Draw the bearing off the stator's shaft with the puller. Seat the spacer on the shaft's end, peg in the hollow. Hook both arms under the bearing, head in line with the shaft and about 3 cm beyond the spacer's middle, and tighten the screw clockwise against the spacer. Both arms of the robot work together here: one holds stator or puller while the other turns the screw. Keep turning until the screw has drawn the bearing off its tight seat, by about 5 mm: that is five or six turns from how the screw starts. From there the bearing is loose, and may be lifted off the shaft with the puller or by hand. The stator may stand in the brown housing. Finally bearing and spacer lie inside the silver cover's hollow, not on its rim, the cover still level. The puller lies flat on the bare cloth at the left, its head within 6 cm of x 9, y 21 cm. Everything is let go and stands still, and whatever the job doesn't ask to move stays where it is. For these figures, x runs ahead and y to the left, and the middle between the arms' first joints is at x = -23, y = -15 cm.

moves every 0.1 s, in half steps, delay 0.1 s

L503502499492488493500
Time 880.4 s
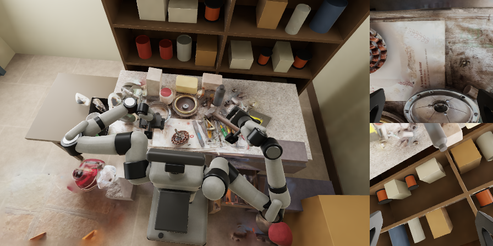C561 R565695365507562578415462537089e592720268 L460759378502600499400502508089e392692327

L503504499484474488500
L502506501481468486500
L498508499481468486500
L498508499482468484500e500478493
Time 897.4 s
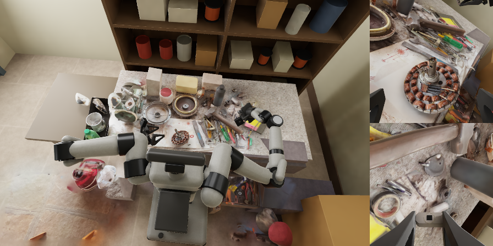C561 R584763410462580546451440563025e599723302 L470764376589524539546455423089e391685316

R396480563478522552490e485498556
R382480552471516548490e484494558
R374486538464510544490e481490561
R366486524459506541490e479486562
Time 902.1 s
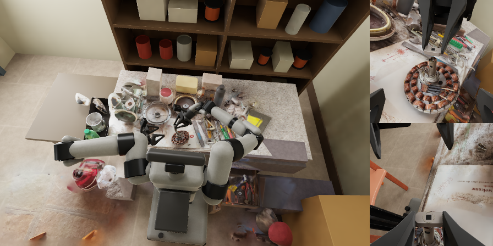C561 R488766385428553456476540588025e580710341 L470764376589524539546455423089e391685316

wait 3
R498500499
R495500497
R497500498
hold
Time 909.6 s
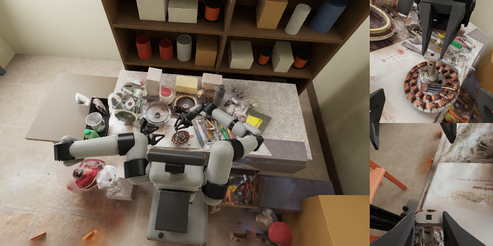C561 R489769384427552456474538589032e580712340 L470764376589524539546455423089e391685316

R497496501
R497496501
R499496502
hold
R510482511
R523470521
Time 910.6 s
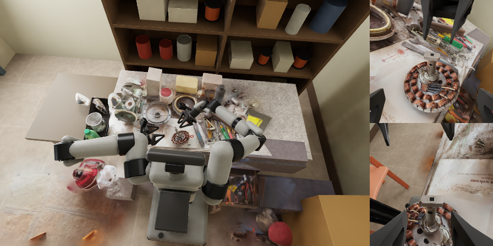C561 R496764387428553454472538588041e582709340 L470764376589524539546455423089e391685316

R535502512524472496500
R536504510524472496500
R537508508524472496500
R535508507524470496500
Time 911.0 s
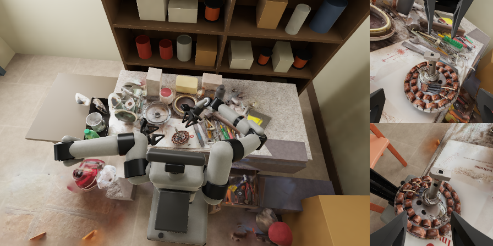C561 R503766388440562450455526586041e582706340 L470764376589524539546455423089e391685316

R537508508524472496500e496476507
R537508508523472497500e496472507
R537508508524470496500
R538510507524470496500
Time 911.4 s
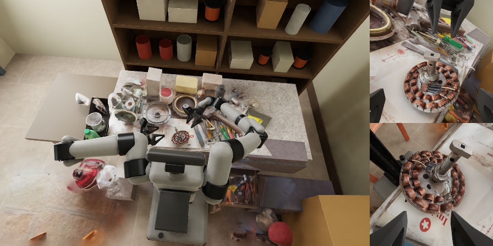C561 R511768389452571449438514577041e582704341 L470764376589524539546455423089e391685316

R535510505524470496500
R536510506524472496500e497476505
R537508508523472497500e494470506
R538508511524472496500
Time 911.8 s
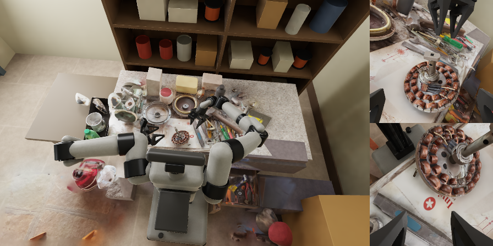C561 R518771388465580452422504563041e582702341 L470764376589524539546455423089e391685316

R535506512524472496500
R534508506524470496500
R534508509523472497500e498474503
R536508510524472498500e499470502
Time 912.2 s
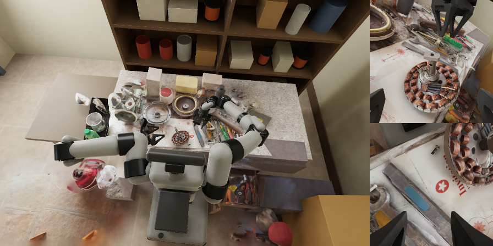C561 R525774389478588459410498544041e582699341 L470764376589524539546455423089e391685316

R539506512524472496500
R533504508524470496500
R535508505524470496500
R532506505523470500500
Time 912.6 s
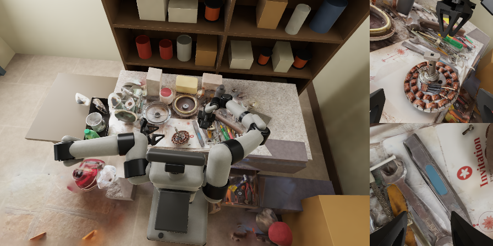C561 R533777390489595470403496524041e582696341 L470764376589524539546455423089e391685316

R532506505522472499500
R533514499520472498500
R529512499520472498500
R524508498515476498500
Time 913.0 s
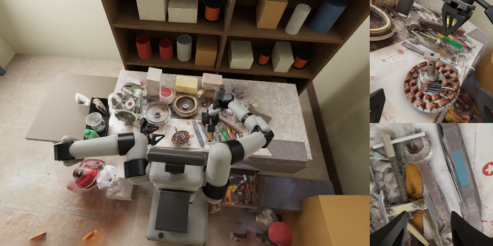C561 R541779391496599485400496502041e585696338 L470764376589524539546455423089e391685316

R518506497512482500500
R507502500506490501500
R507504497504492500500
R509502501507488500500
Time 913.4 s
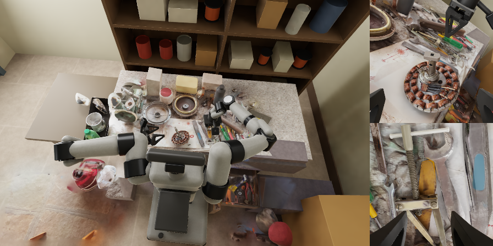C561 R544780391499600492400498491041e588698335 L470764376589524539546455423089e391685316

R510504499509486501500
R512504500509488501500
R511504497507488500500
R507502497504492500500
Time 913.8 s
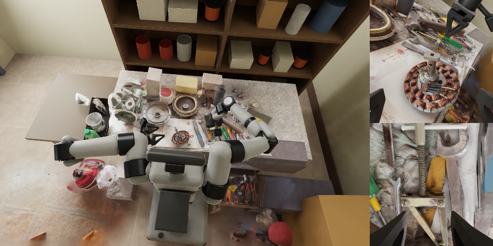C561 R547781392500600499402500483041e590700333 L470764376589524539546455423089e391685316

hold
hold
hold
R498496499
R498498499
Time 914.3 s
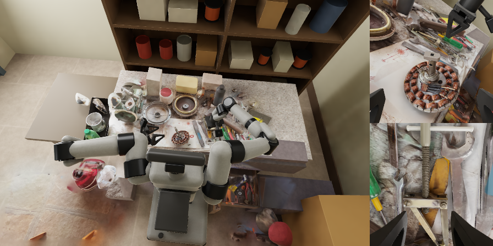C561 R547781392500600500402500480041e590700332 L470764376589524539546455423089e391685316

hold
hold
R501518498499500506492
R504536498497500510492
R506550490494502510489
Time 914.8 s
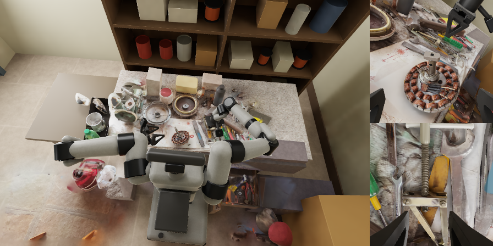C561 R548783392497600500402497480036e591702332 L470764376589524539546455423089e391685316

R506548490495502509494
R501534494498502508500
R499526497
R501524498
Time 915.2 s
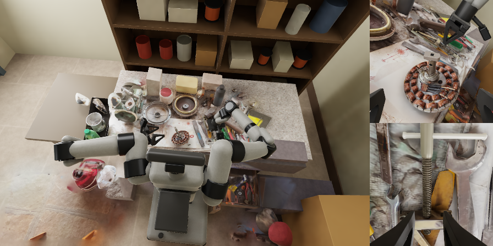C561 R549790391492600498402492481027e591708330 L470764376589524539546455423089e391685316

R500520500
R500512500
R500512500e496496507
R500514500e496496507
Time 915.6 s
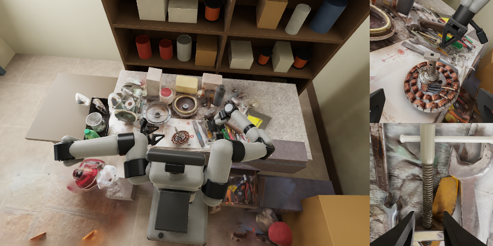C561 R549794390491600498402491481027e590711330 L470764376589524539546455423089e391685316

R503516502
R501512510
R499508509
R499504506
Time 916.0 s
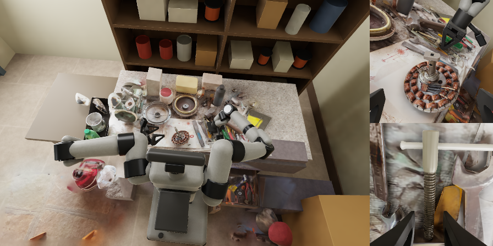C561 R549796390492600497402491480027e590711331 L470764376589524539546455423089e391685316

R500504504500502500473
R500502504500502500473
R500502504500502500488
R501502503500502500491
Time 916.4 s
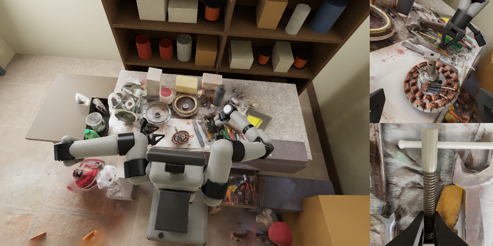C561 R549796390492600497402491480009e590711331 L470764376589524539546455423089e391685316

R501502503500502500491
R501502503500502500491
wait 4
R499480502501504503492
R499458502501506505492
R497424505502508508492
R500400512503510507492
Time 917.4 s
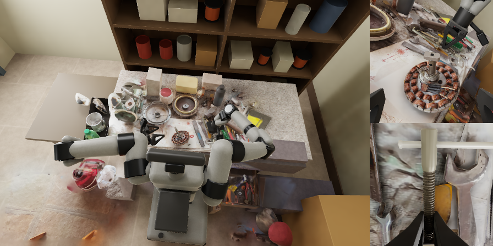C561 R548793388487599495402487483009e591708330 L470764376589524539546455423089e391685316

R491406515503514507492
R483426513500514507492
R475448506492520509492
R470454510487528513492
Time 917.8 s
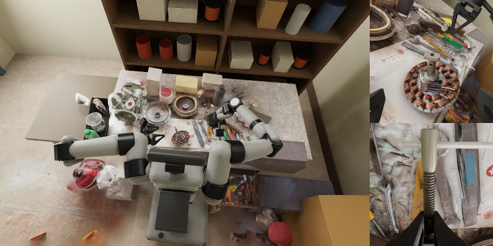C561 R545777390480598495402480494009e593697329 L470764376589524539546455423089e391685316

R472458516486532512492
R466460514486532512492
R457460513484530514491
R458460515484530514491
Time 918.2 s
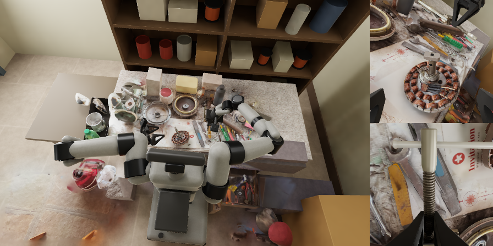C561 R538769391469594489406471519009e592692330 L470764376589524539546455423089e391685316

R458462515486530512491
R455464512486530512491
R456466511484530514492
R451464508485528517491
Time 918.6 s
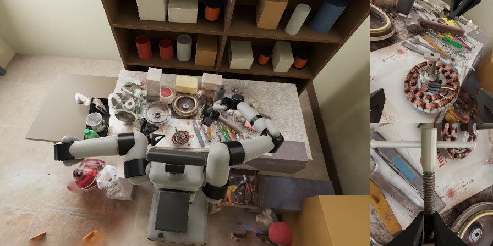C561 R529763394456589487417466544009e591690331 L470764376589524539546455423089e391685316

R454464507481526512491
R455466505475522510491
R454466507471516508491
R451468508469514509491
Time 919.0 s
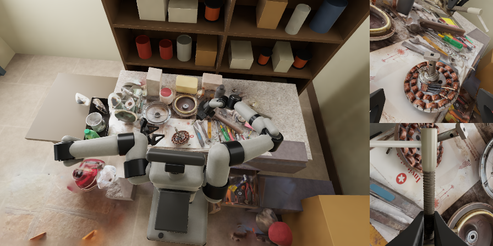C561 R520757395446582482430467563009e590690332 L470764376589524539546455423089e391685316

R455472508468516506491
R455470508468516506491
R454468510467514508491
R456470511467514508491
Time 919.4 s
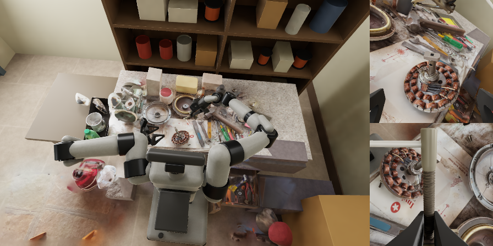C561 R511752396439573470440481577009e586691337 L470764376589524539546455423089e391685316

R457472509467516508491
R456472506467514508491
R459474506467514508491
R459476506469516509491
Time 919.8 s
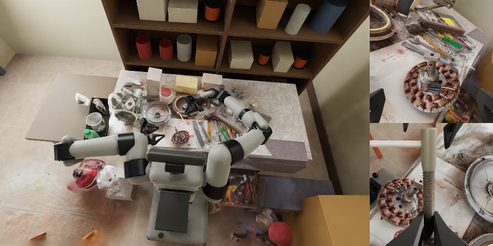C561 R503748397431561461450499586009e582693341 L470764376589524539546455423089e391685316

R458480503466512510491
R457480502466508510491
R454484498465504511491
R455486494466502514491
